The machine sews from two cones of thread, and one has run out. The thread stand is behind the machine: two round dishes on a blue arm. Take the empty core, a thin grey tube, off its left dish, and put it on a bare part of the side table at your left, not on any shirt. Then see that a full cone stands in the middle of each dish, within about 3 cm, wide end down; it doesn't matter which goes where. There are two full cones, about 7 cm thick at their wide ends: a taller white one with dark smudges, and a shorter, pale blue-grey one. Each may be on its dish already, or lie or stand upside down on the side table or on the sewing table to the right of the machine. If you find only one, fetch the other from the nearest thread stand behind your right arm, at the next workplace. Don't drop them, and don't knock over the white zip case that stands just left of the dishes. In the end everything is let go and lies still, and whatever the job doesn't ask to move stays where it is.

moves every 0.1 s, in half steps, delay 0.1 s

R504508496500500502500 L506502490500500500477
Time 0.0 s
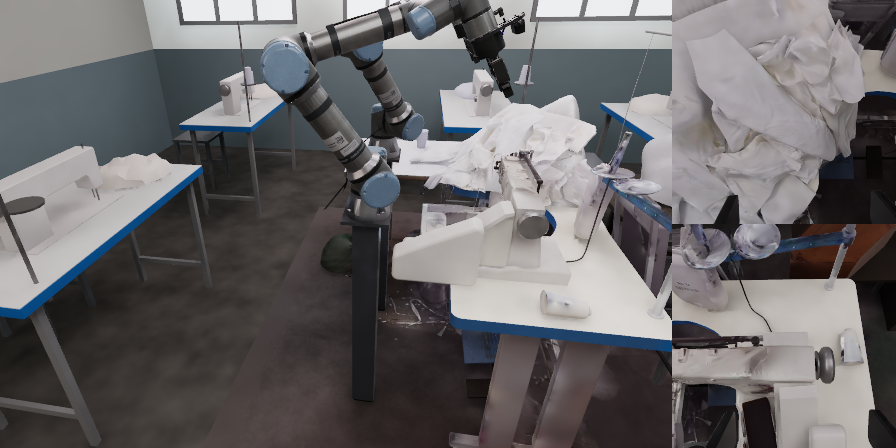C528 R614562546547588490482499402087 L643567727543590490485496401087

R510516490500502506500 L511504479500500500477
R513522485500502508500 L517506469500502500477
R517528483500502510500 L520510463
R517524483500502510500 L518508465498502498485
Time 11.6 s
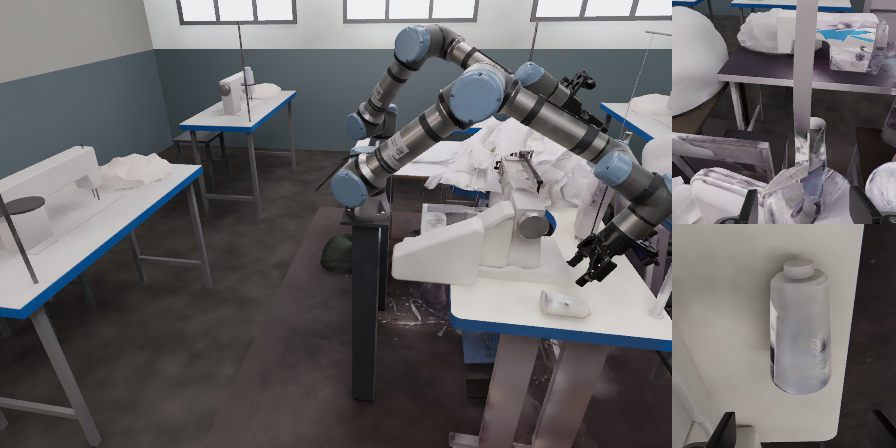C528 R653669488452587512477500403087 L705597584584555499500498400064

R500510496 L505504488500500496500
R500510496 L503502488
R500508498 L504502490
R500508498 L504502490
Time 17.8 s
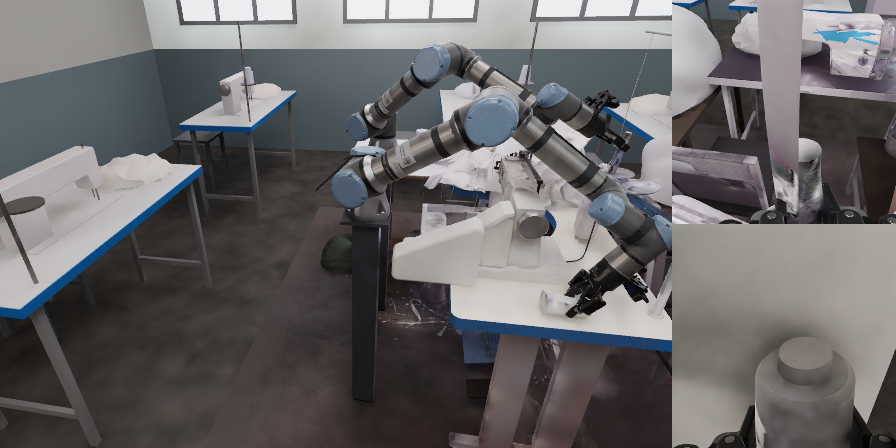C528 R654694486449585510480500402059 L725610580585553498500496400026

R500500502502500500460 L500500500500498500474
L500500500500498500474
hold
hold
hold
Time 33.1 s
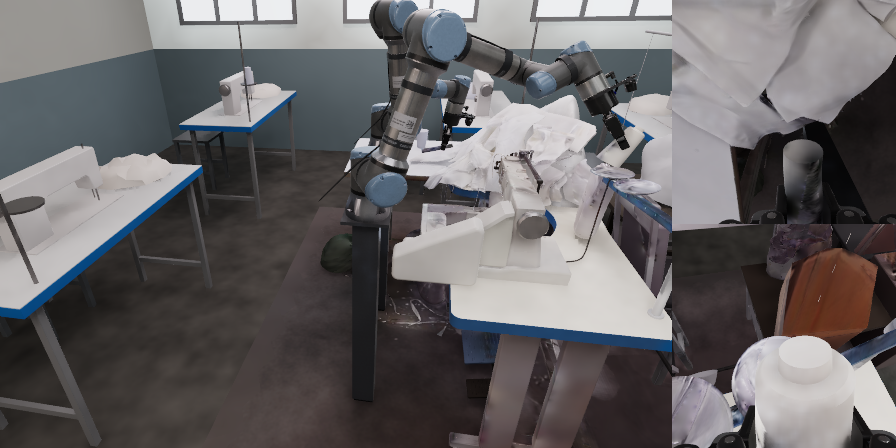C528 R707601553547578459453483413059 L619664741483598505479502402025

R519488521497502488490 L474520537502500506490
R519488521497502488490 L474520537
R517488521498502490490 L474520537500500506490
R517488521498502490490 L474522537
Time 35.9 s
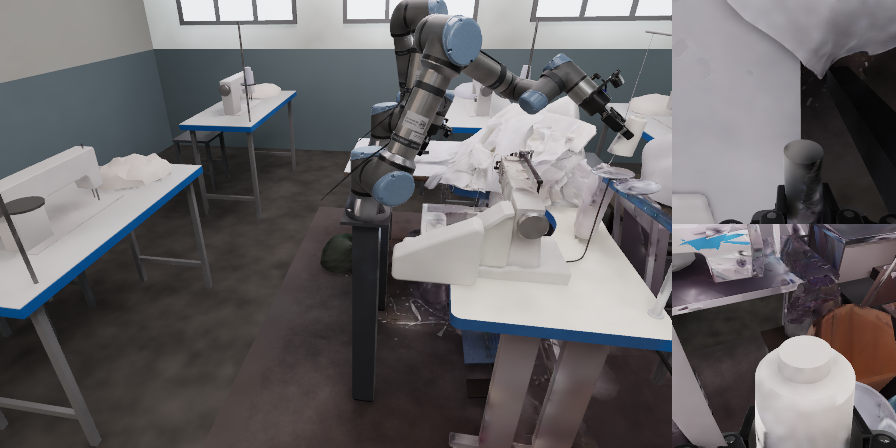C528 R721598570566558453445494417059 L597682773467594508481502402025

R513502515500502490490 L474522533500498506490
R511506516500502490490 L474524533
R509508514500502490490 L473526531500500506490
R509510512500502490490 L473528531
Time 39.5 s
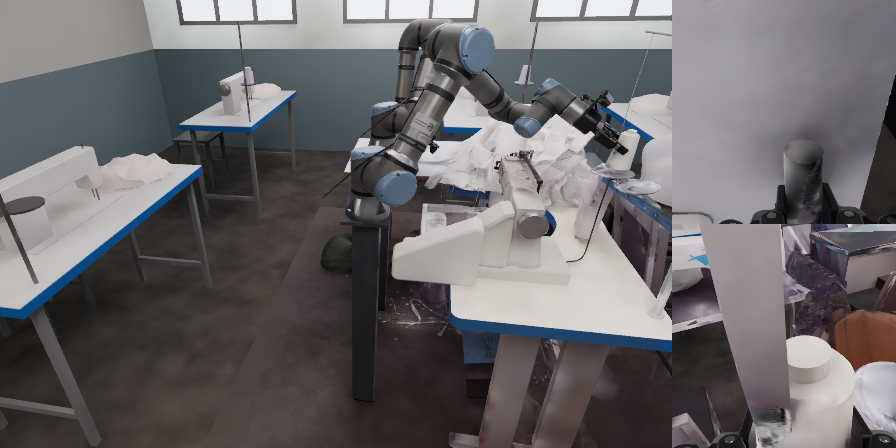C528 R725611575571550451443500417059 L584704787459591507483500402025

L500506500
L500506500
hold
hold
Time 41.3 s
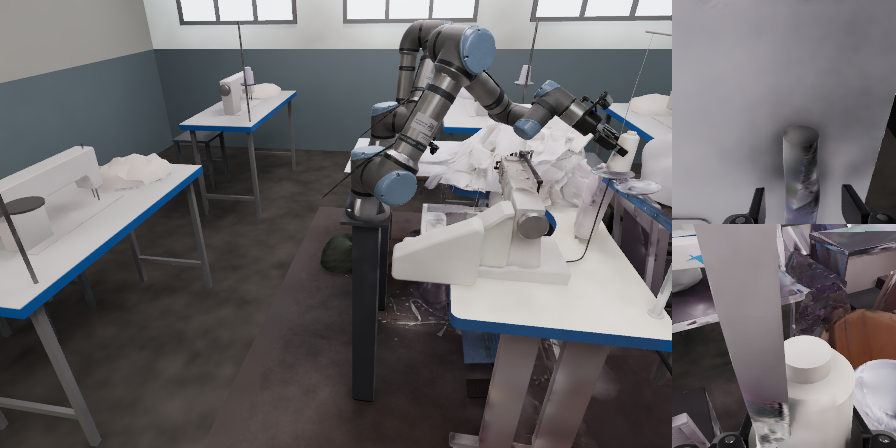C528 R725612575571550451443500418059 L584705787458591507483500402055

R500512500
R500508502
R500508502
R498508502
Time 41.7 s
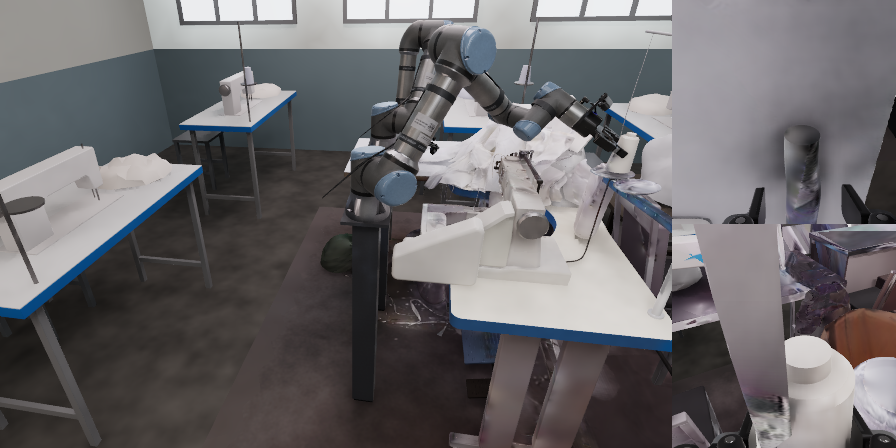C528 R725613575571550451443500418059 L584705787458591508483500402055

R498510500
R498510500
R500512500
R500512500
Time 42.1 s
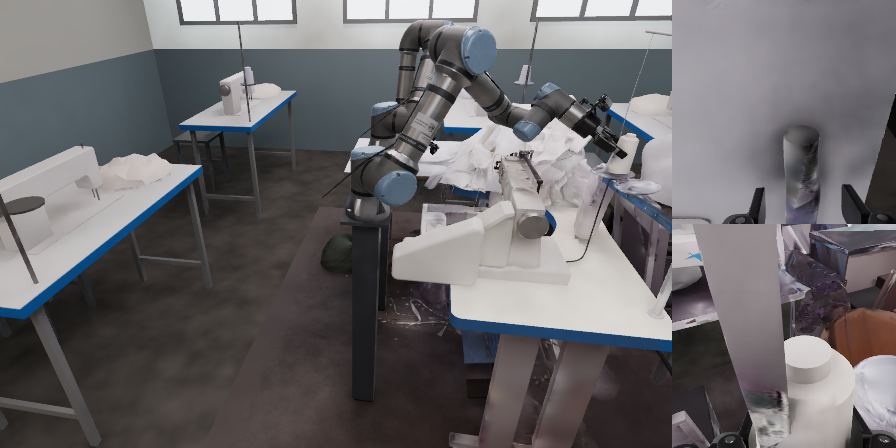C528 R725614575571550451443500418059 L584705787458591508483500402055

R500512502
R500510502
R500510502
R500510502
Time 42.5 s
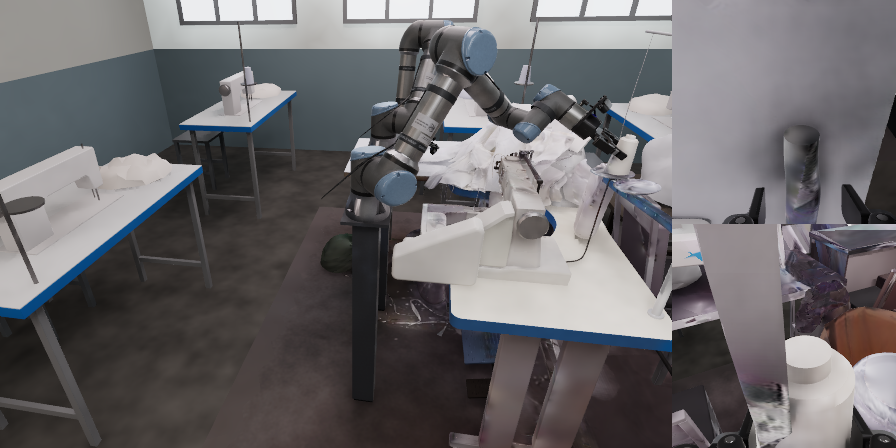C528 R725615575571550451443500418059 L584705787458591508483500402055

R500500500
hold
R498498500
hold
R500498500500500500528 L506490500500500500532
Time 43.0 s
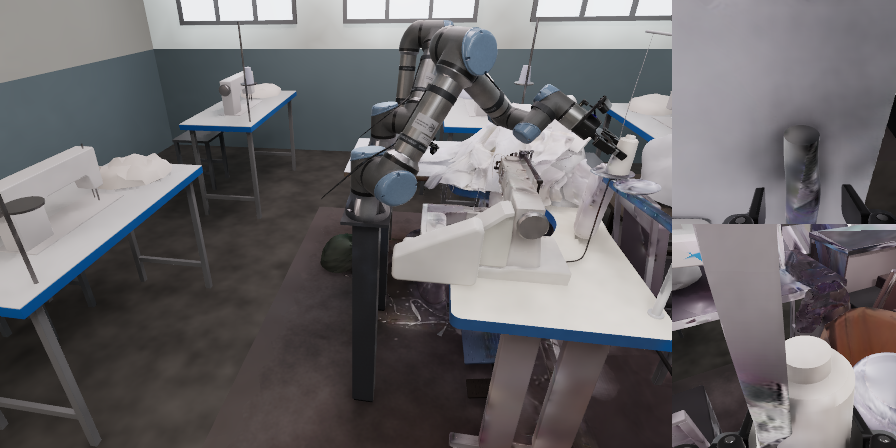C528 R725615575571550451443500418059 L584705787458591508483500402055

R500498500500500500528 L510478498500500500532
R500498500500500500528 L516468497500500500532
R500498500500500500528 L516466499502500500532
R494496504500500500526 L518462499502500500525
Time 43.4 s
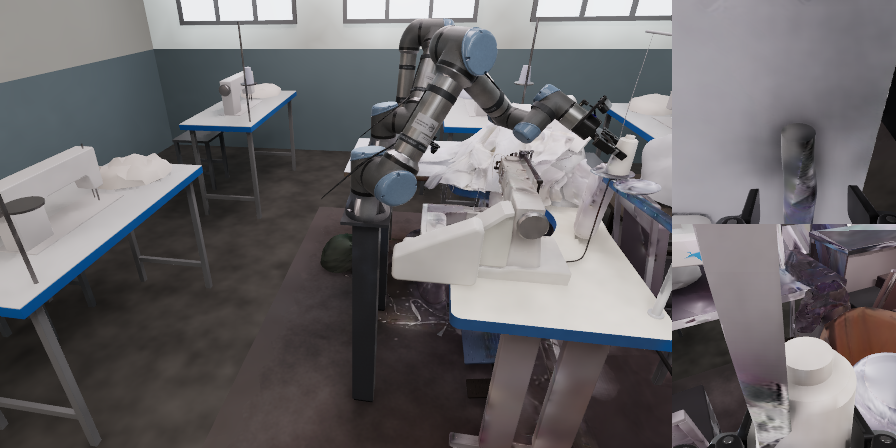C528 R725615575571550451443500418068 L585703786458591507483500402069

R490492508500500500512 L520460499502500500511
R484490511 L522456499
R481490515 L522454499
R479488515 L522454499
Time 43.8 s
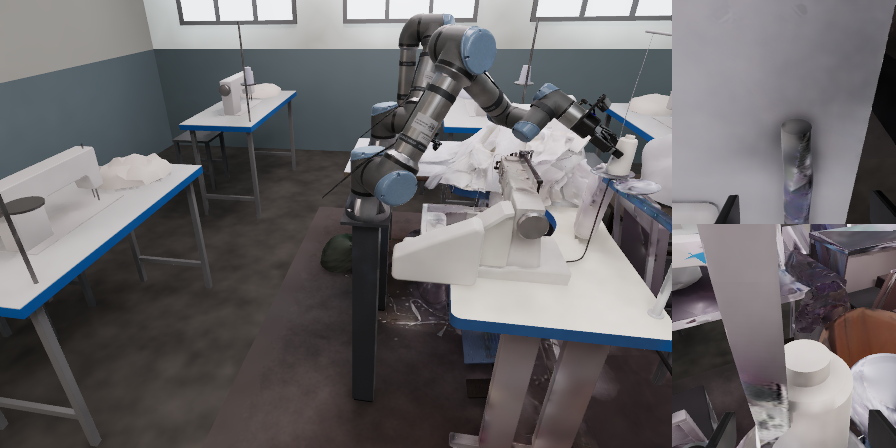C528 R724613576571550451443500418087 L587698786458590507483500401087

R477488517 L524454505
R477486517 L526456509
R475486517 L527458515500498500500
R475484517 L527460519
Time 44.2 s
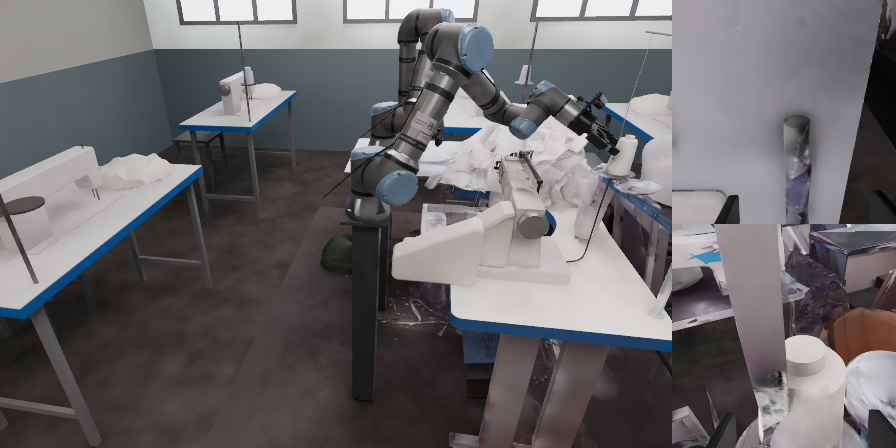C528 R721612577571550451443500418087 L589694786458590507483500401087

R475484519 L529460521500496502500
R479488515 L523468517
R481488515 L523470521
R481490513 L521474527500498504500
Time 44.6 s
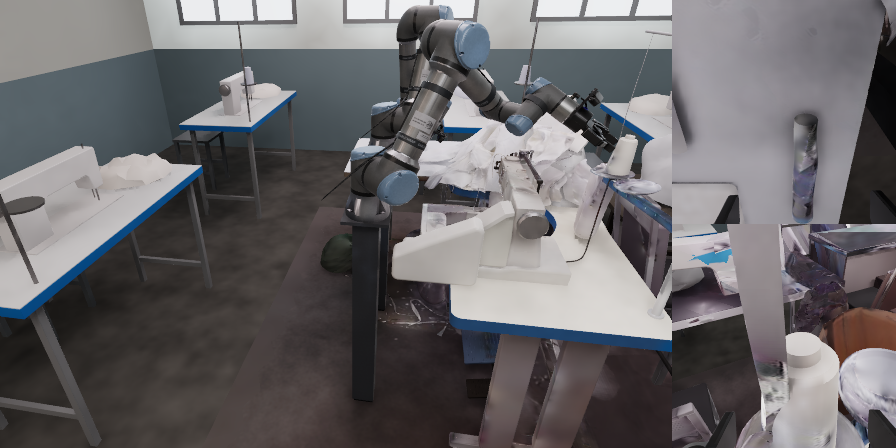C528 R719610579571550451443500418087 L592690788457590507484500401087

R481490513 L524476533500496504500
R481490515 L524476537500496504500
R481488515 L524476539500496504500
R481488515 L524476541500496504500
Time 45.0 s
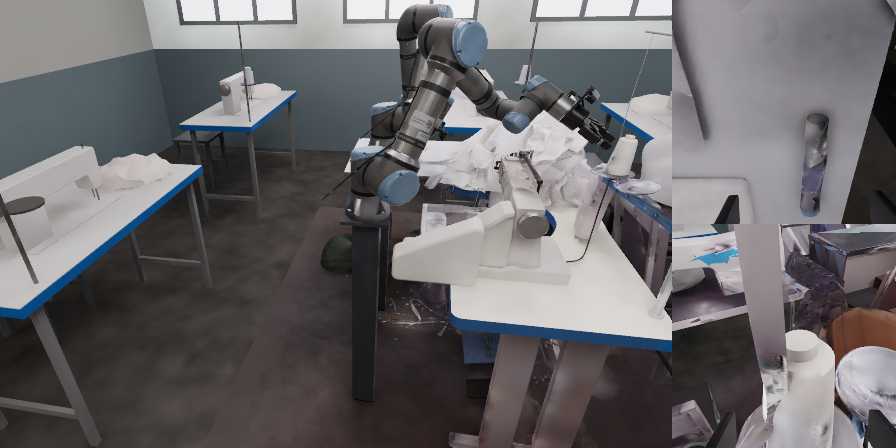C528 R716608581571550451443500418087 L595687791456589506485499401087

R481488515 L524478541500496504500
R481490513 L524478543500496506500
R483492513 L524480543500496506500
R484492511 L522482543500496506500
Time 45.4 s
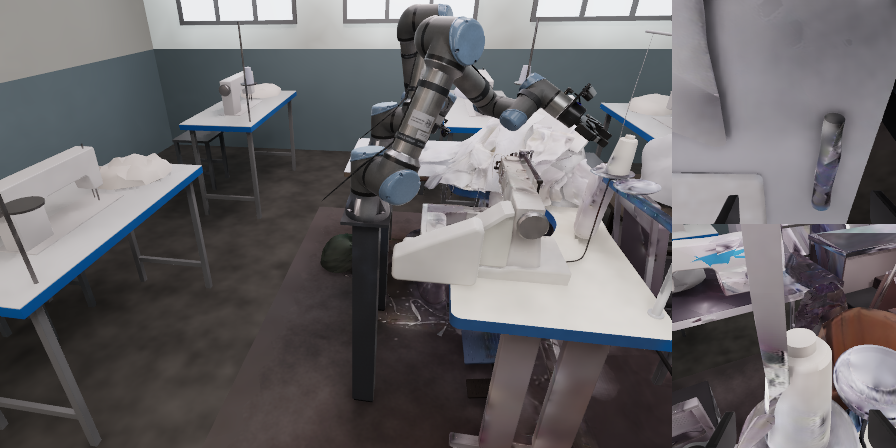C528 R714607582571550451443500418087 L598684796454589505487499401087

R484492511 L522484543500496506500
R486492511 L522484543500496506500
R486492511 L522484543500496506500
R486492511 L522484543500496504500
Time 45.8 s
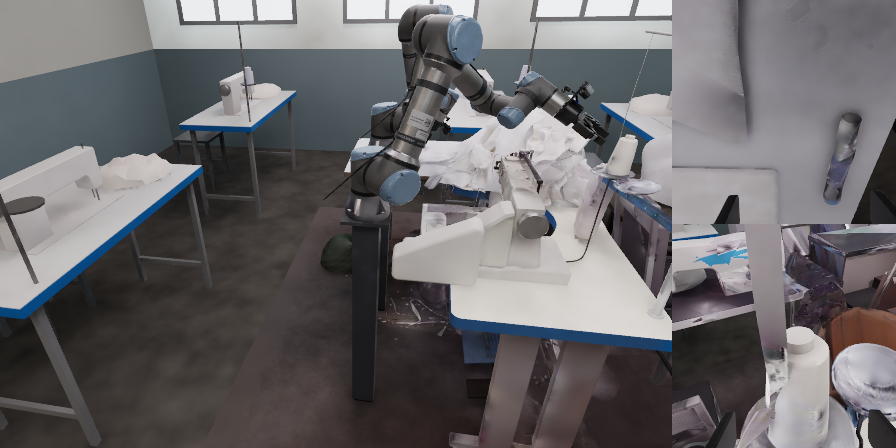C528 R712606583571550451443500418087 L600682801452587504489498401087

R486494511 L520484543500496504500
R488496507 L520484543500496504500
R492498504 L518486543500494504500
R494500502 L518486545500494506500
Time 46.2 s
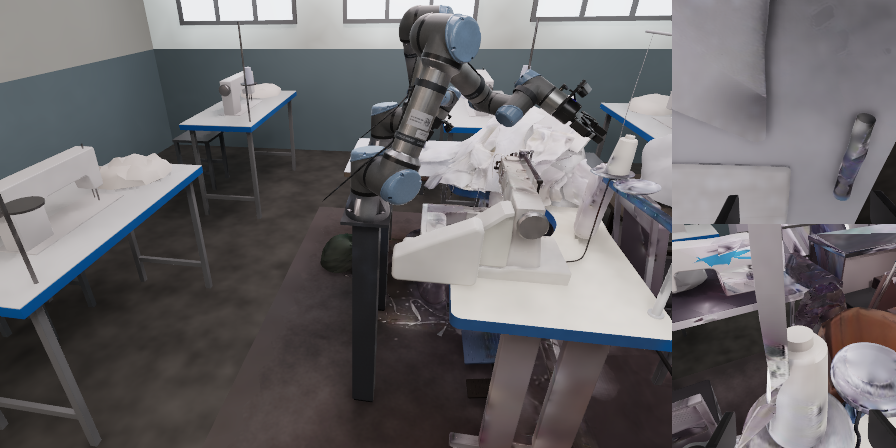C528 R711604585571550451443500418087 L603680807450586503491498400087

L518486545500494506500
L518486545500496506500
L518486545500496506500
L518486545500496506500
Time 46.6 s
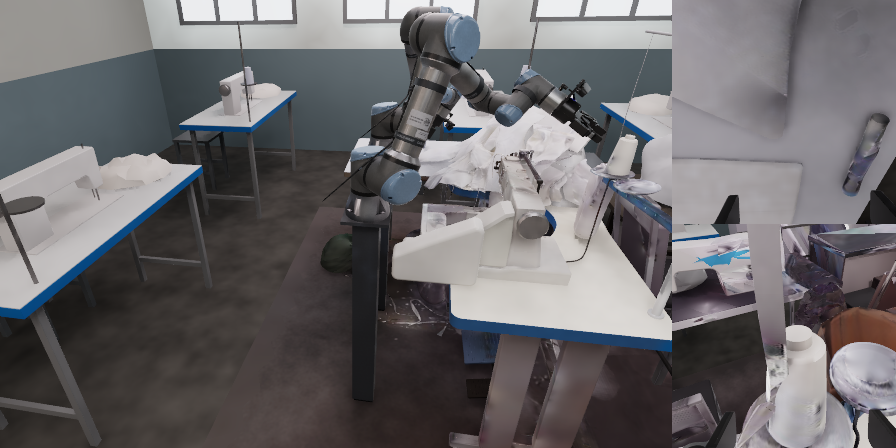C528 R711604585571550451443500418087 L605679811448585502493498400087

L518486545500496504500
L518488545500496504500
L518488545500496504500
L518488545500496504500
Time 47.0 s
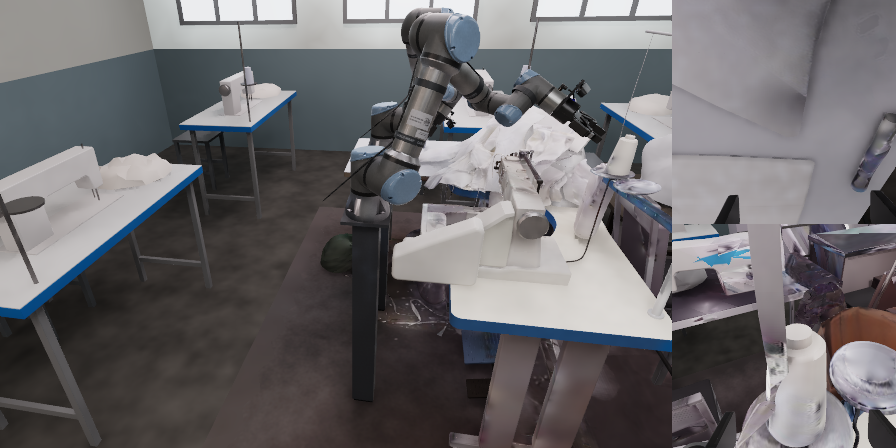C528 R710605585571550451443500418087 L607678817446584501495497400087

L518488545500496506500
L518488547500496506500
L518488547500496506500
L518488547500494504500
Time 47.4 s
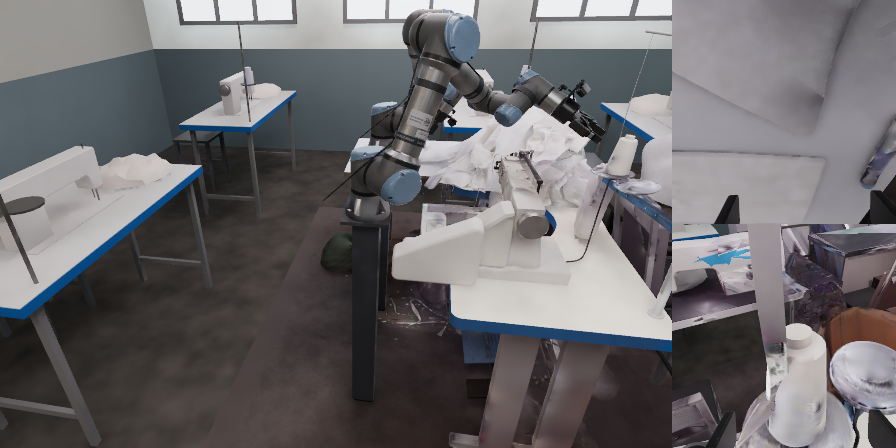C528 R710605585571550451443500418087 L609676822444583500496497400087

L518488545500496504500
L518490545500496504500
L518490545500496504500
L518490545500496504500
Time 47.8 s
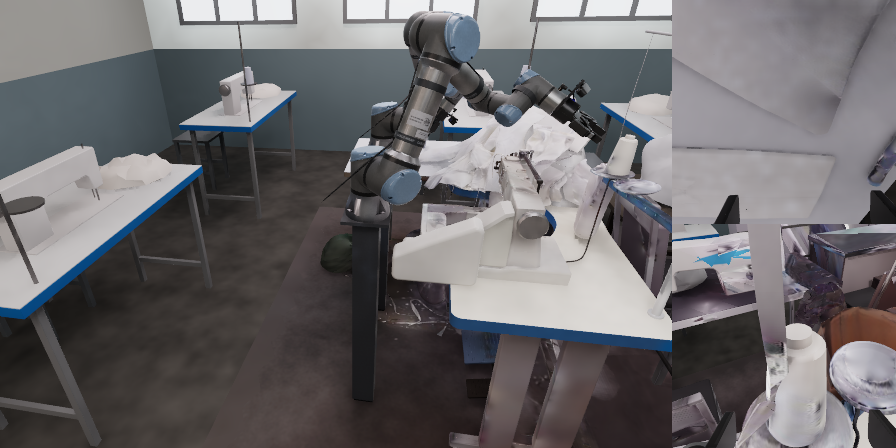C528 R710605585571550451443500418087 L612675828443582499498497400087

L518490547500496504500
L518492547500496504500
L518492547502496504500
L518492547502496504500
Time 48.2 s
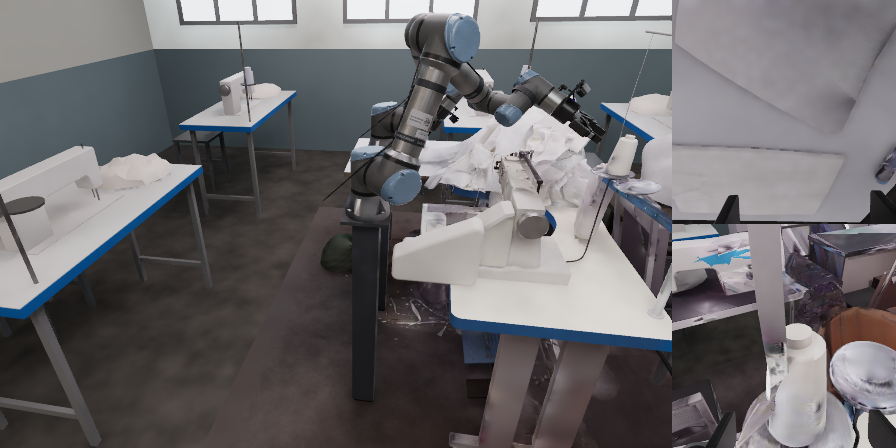C528 R710605585571550451443500418087 L614674833442581498500497400087

L518492545502496504500
L518492545500496504500
L518492545
L518492547500496504500
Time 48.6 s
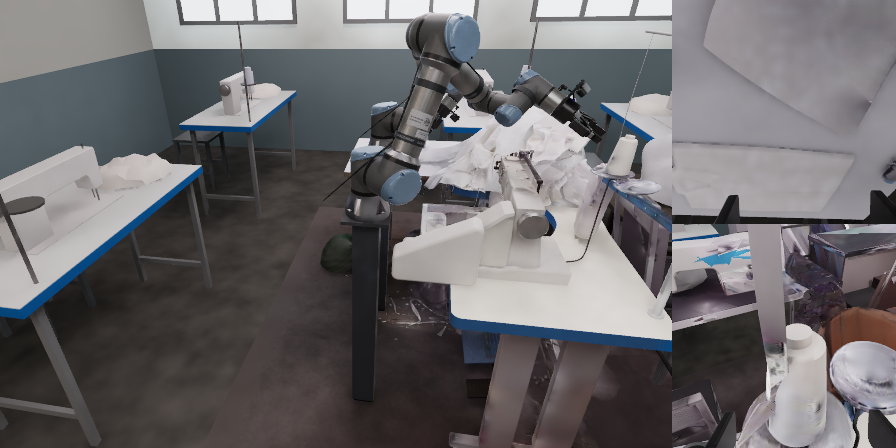C528 R710605585571550451443500418087 L616673838440580497501497400087

L518492547
L518494547502496506500
L518494547502498506500
L518494547502498506500
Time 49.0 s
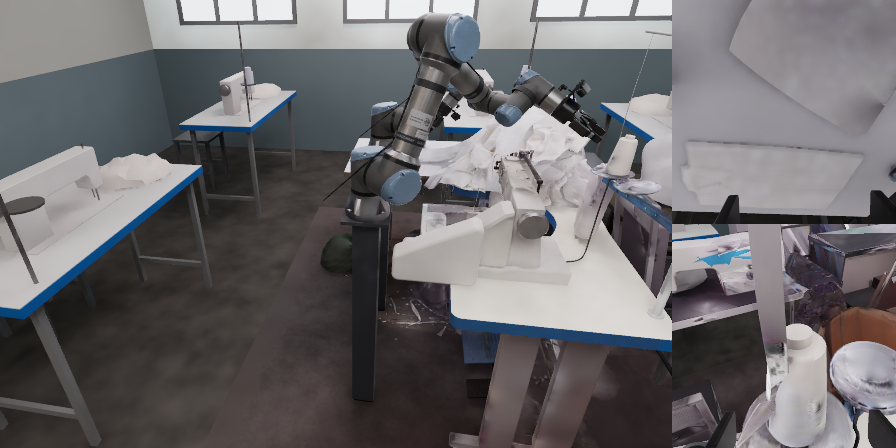C528 R710604585571550451443500418087 L618672843439579496503498400087

L518494545
L518494545500498504500
L518494545500496504500
L518494545
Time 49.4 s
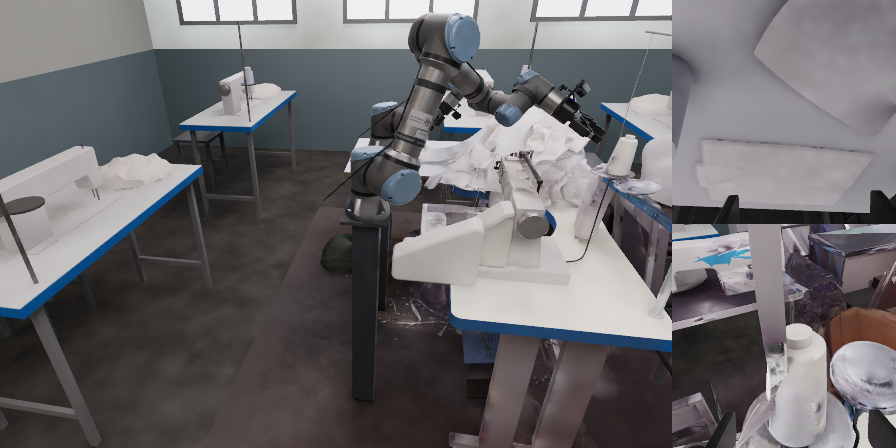C528 R710605585571550451443500418087 L620672849437578496504498400087

L518496547500496504500
L518496547500498506500
L518496547500498506500
L518496547500498506500
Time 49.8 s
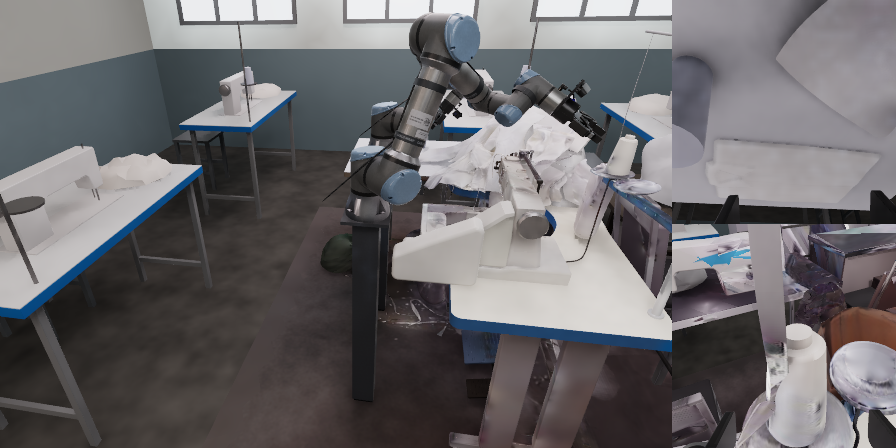C528 R710605585571550451443500418087 L622671854436577495505498400087

L516496541
L516498541
L516500541502498504500
L516500543
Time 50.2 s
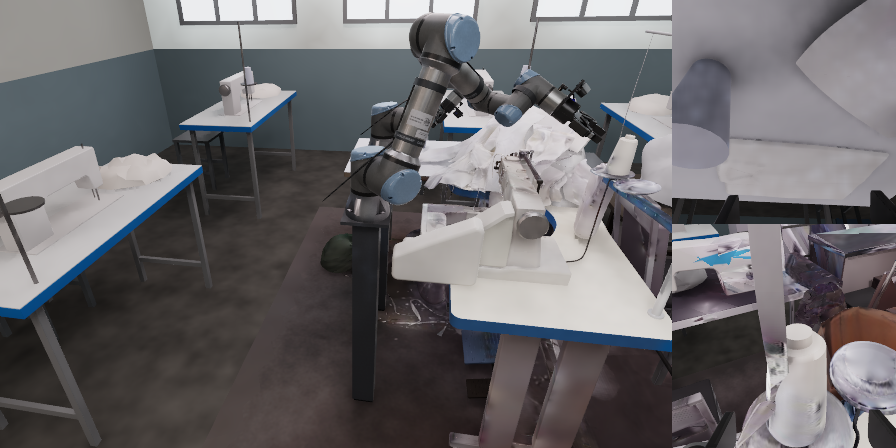C528 R710605585571550451443500418087 L625671860435575495506498400087

L516502545502498504500
L518502547502498504500
L518502547500498504500
L516502545500498504500
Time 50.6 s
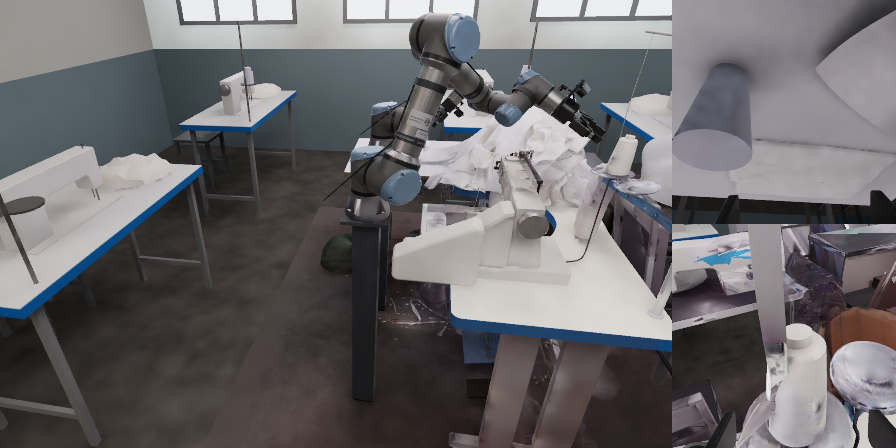C528 R710605585571550451443500418087 L627671864434575495506499400087

L516504545500498504500
L516506543
L514508541500498504500
L514508537
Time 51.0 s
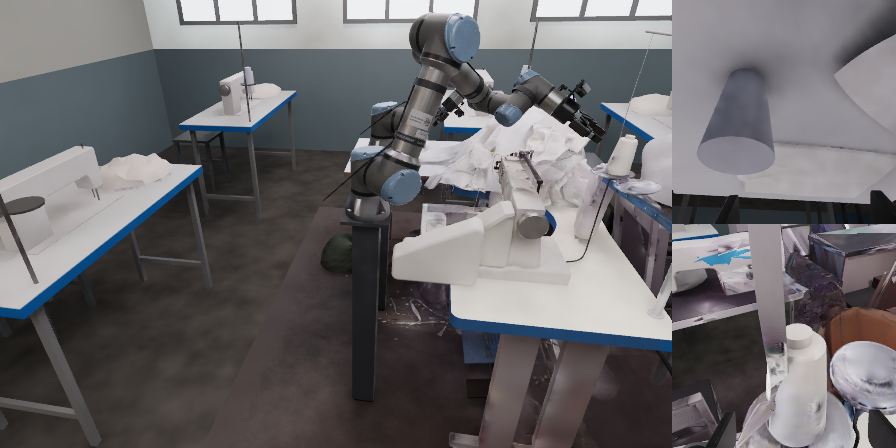C528 R710605585571550451443500418087 L629671870433574494507499400087

L512508533500498504500
L512506531
L509506528
L509506526
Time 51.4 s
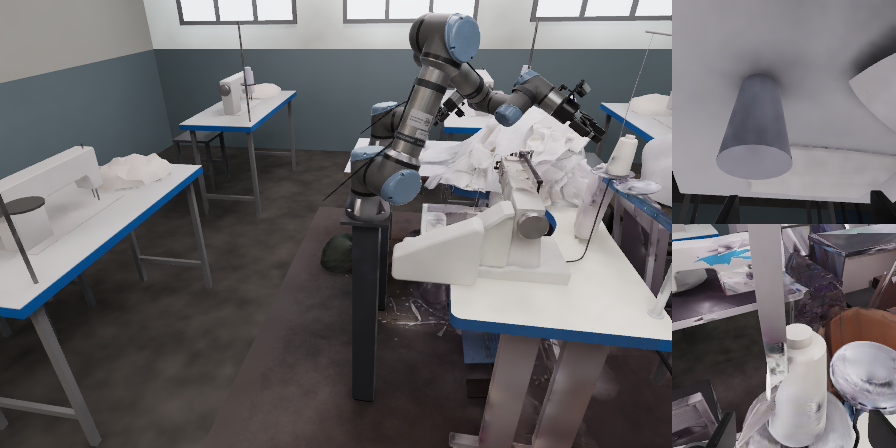C528 R710605585571550451443500418087 L630672874432573494508499400087

L507504524502498502500
L507506522
L505506520
L505506518500500502500
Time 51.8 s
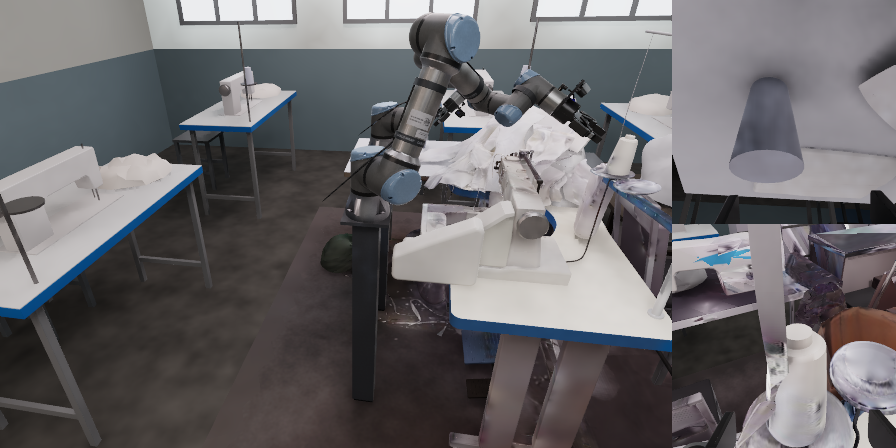C528 R710605585571550451443500418087 L631673876431572494508499400087

L505506516
L505504514
L503504512
L503504512500500502500
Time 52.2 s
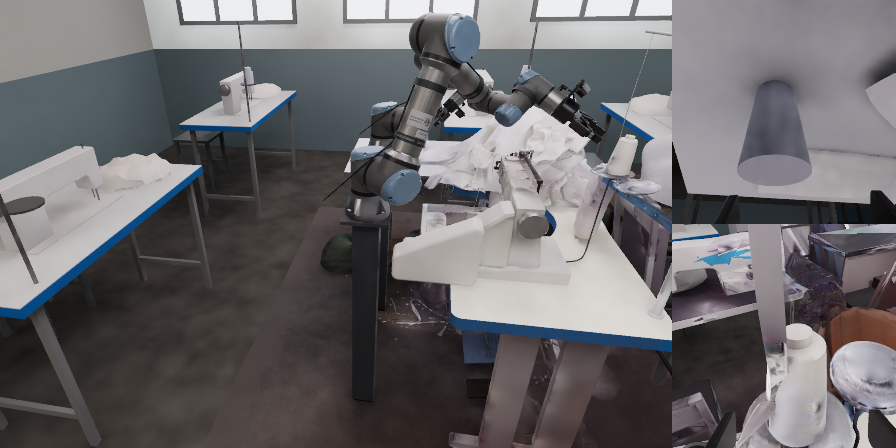C528 R710605585571550451443500418087 L632674878431572494508499400087

L502504510
L502504510
L502502510
L502502510
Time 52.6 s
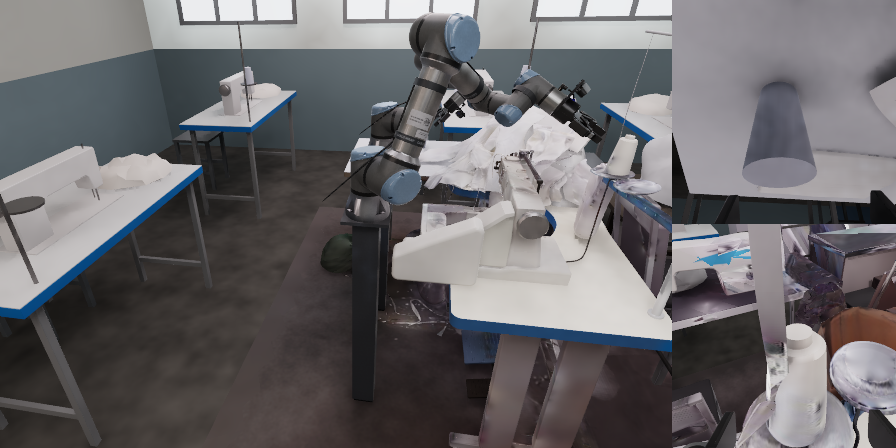C528 R710605585571550451443500418087 L632674879430571494508499400087

L502502510
L502502508
L502502508
L502504508
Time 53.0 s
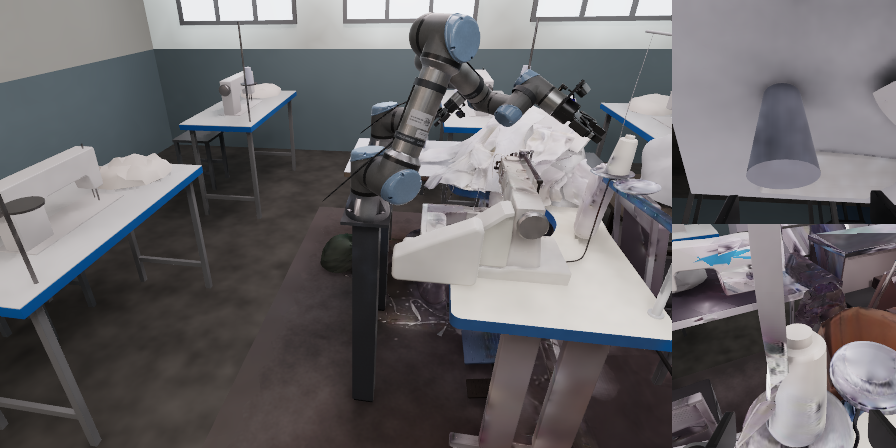C528 R710605585571550451443500418087 L633675880430571494508499400087

L502504508500498502500
L502504510
L500502508
L500502506
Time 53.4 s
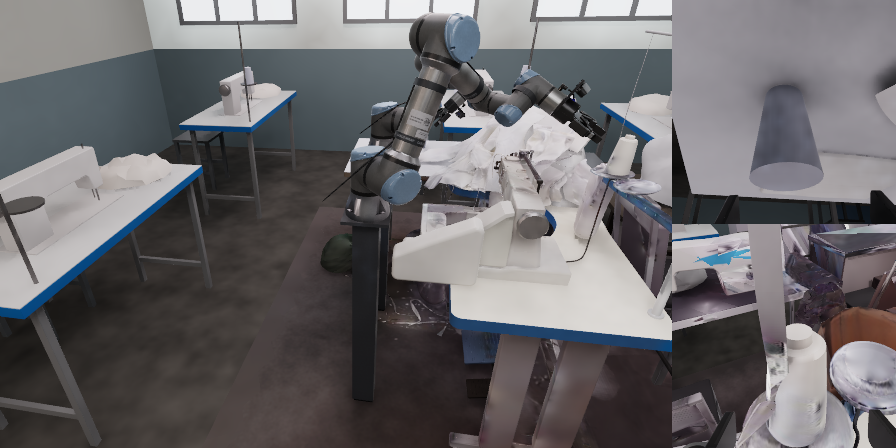C528 R710605585571550451443500418087 L633675881430571493509499400087

L500500504
hold
hold
hold
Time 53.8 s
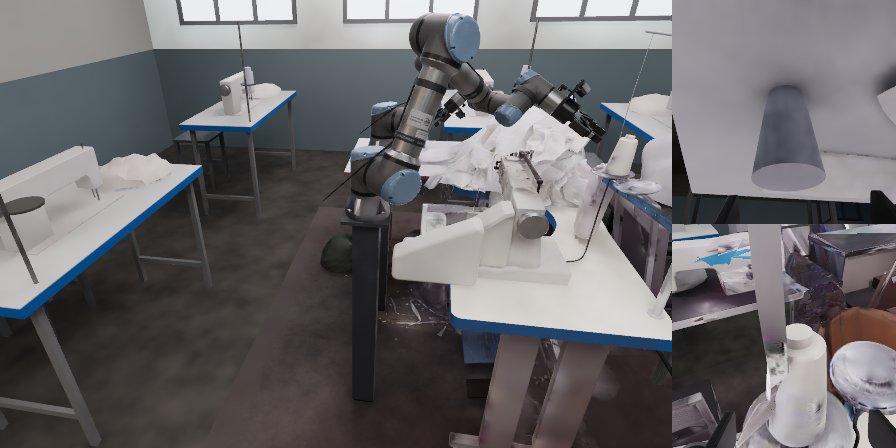C528 R710605585571550451443500418087 L633675882430571493509499400087

hold
L492510504
L484518507
L478528511
L475534511
L476532509
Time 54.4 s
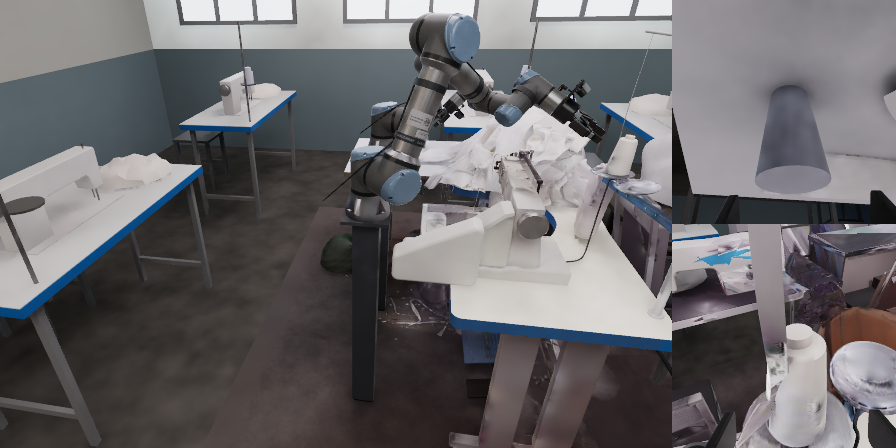C528 R710605585571550451443500418087 L631677883430571493510500400087

L474532505
L472532503
L470534499
L468532498
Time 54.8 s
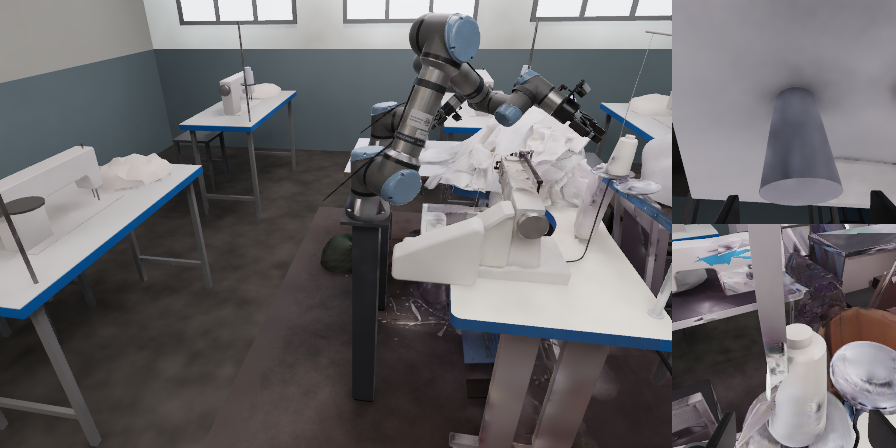C528 R710605585571550451443500418087 L629680884430571493510500400087

L470532497
L472528497
L474524497
L478520497
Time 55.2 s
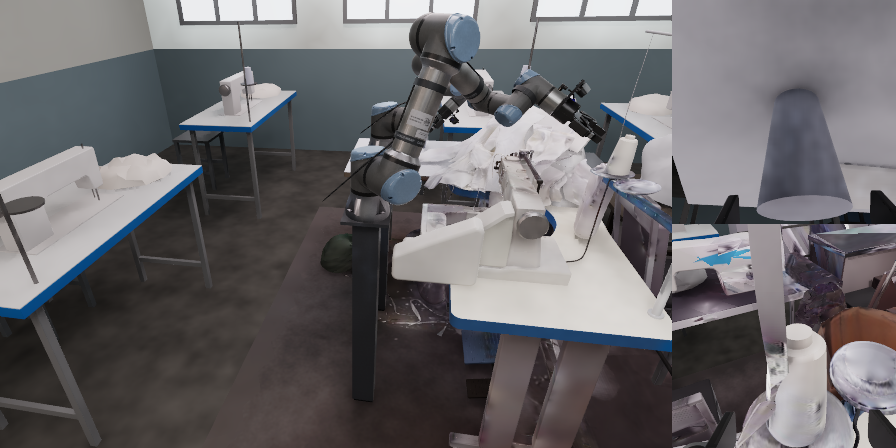C528 R710605585571550451443500418087 L625685883429570493510500400087

L484514497
L486510499
L486508499
L486508499
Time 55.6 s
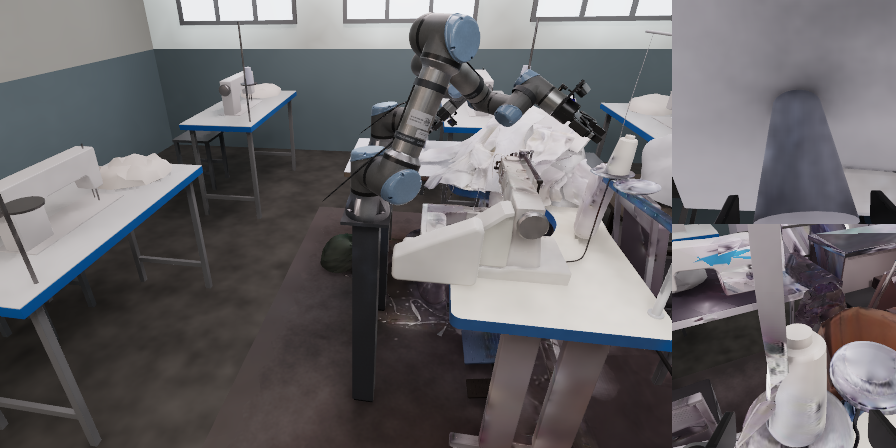C528 R710605585571550451443500418087 L623687883429570493510499400087

L486508499
L488508499
L490506500
L490506500
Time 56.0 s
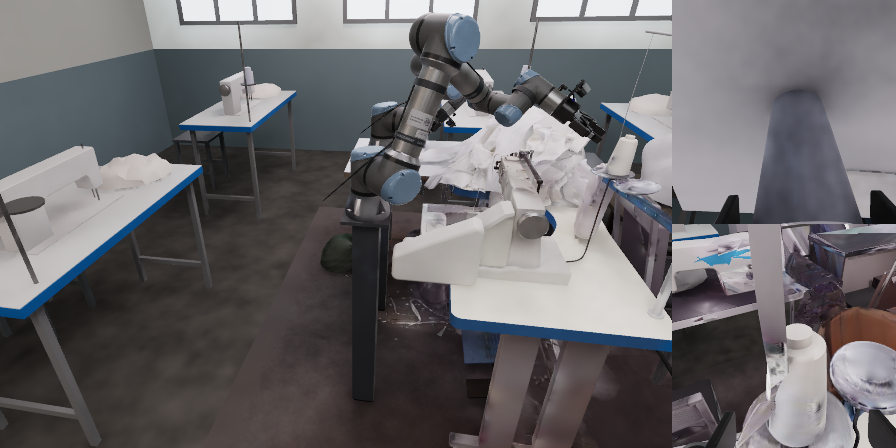C528 R710605585571550451443500418087 L621689883429570493510499400087

L492504500
L492504500
L492504498
L494502498
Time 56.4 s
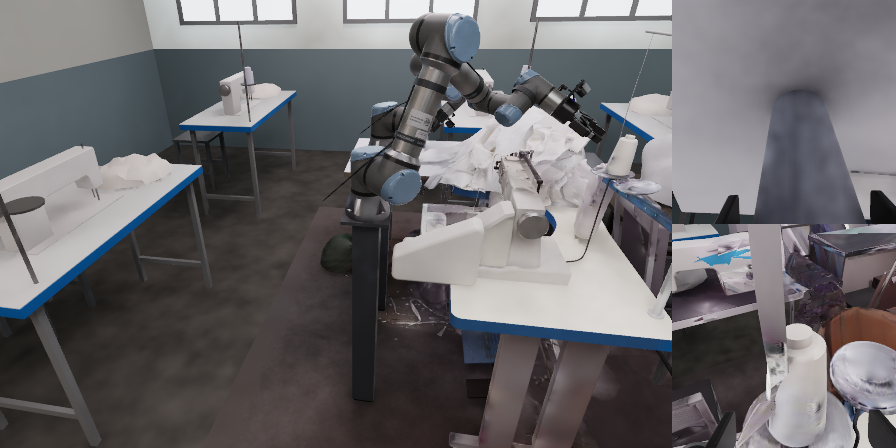C528 R710605585571550451443500418087 L620690883429570493510499400087

L494502498
L494502500
L494502500
L494500500
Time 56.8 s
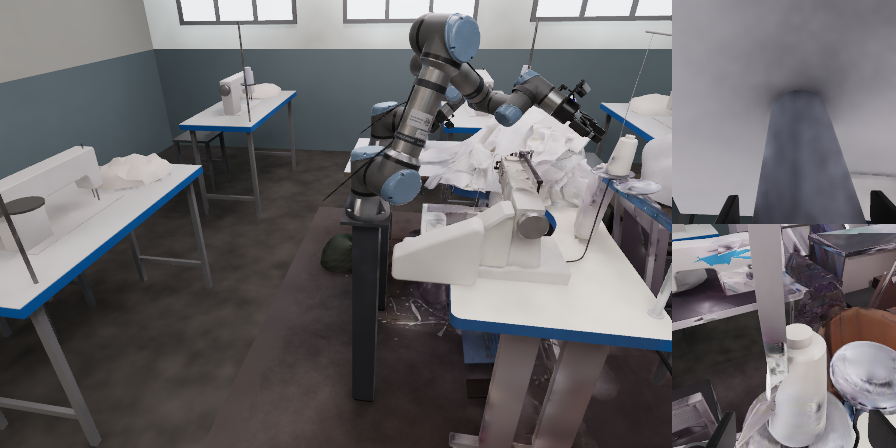C528 R710605585571550451443500418087 L619691883429570493510499400087

L494502500
L494502498
L494502498
L494502498
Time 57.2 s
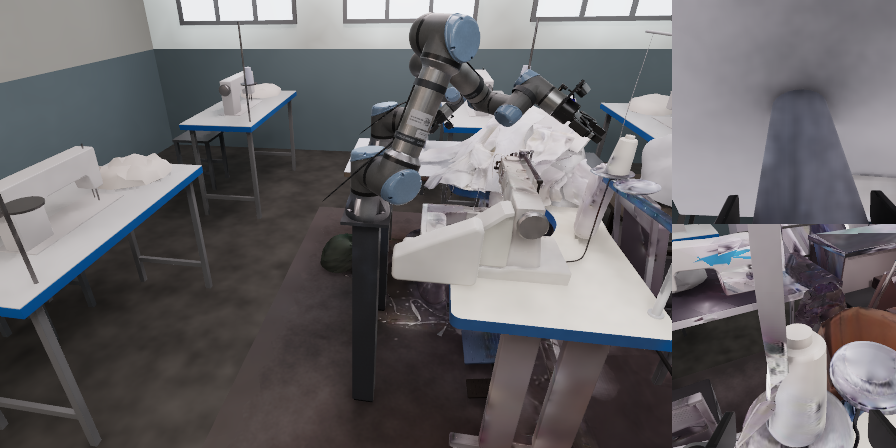C528 R710605585571550451443500418087 L618692883429570493510499400087

L496500500
L496498500500502500460
L498498500500502500460
L500496500500500500460
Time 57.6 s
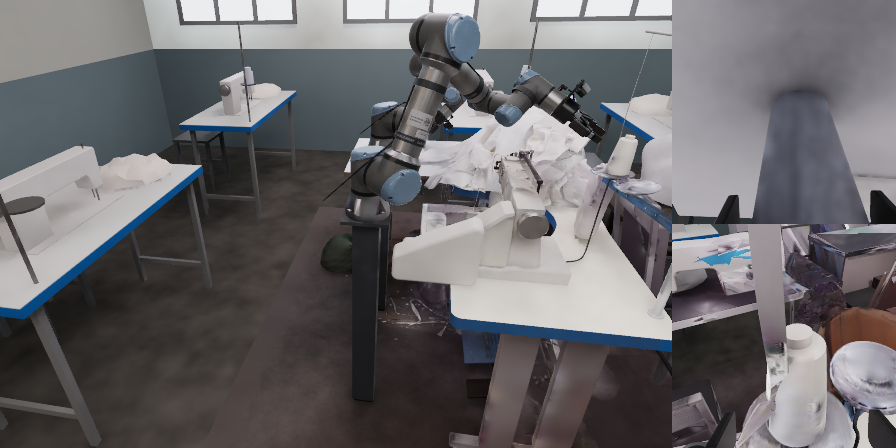C528 R710605585571550451443500418087 L618692883429570493509499400087

L500496500
L500496500502500500460
L500496500502500500460
L500496500502500500460
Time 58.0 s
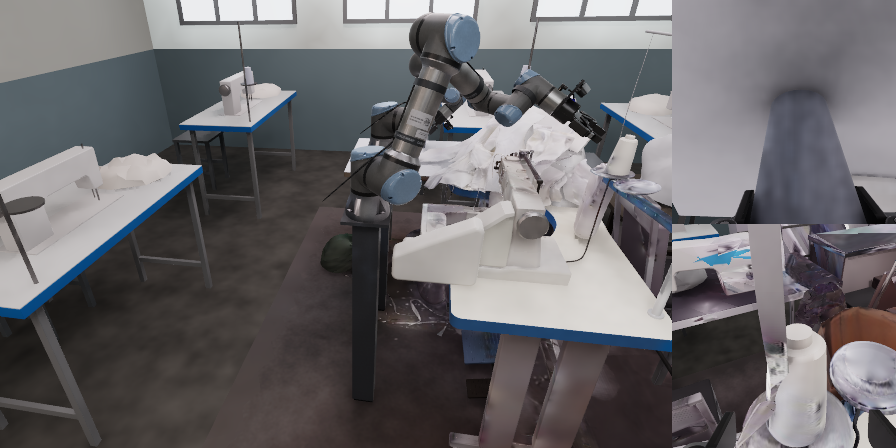C528 R710605585571550451443500418087 L617692883429570493509499400068

L500498500500500500460
hold
hold
hold
hold
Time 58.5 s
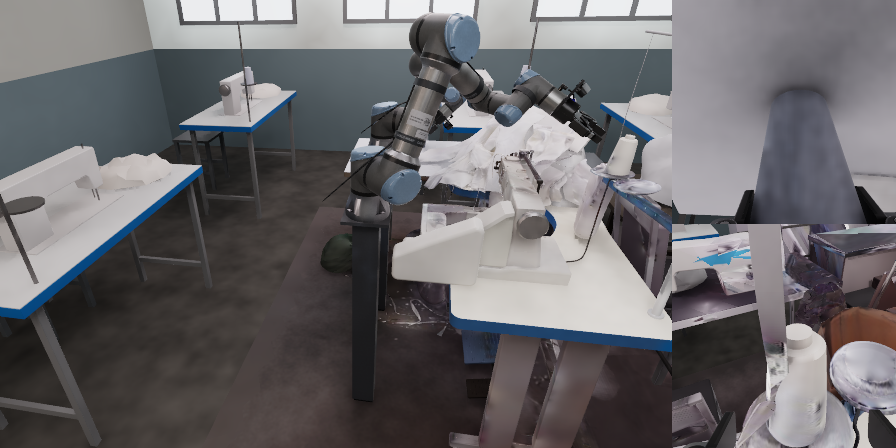C528 R710605585571550451443500418087 L617692882429570493509500400068

hold
hold
hold
hold
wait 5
